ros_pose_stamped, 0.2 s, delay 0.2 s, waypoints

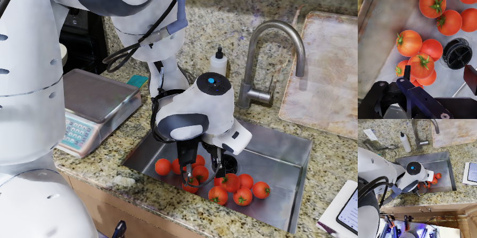R 464 -93 176, 26 1 -97, 78 59 21, 73. Camera -92 -307 825, 66 41 -63, 53 -85 0
pose: {position: {x: 0.4644, y: -0.0932, z: 0.1764}, orientation: {x: 0.448, y: 0.885, z: 0.064, w: 0.113}}
gripper: {position: 0.0734}

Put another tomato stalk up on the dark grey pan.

pose: {position: {x: 0.4872, y: -0.1364, z: 0.1342}, orientation: {x: 0.501, y: 0.854, z: 0.067, w: 0.121}}
gripper: {position: 0.0720}
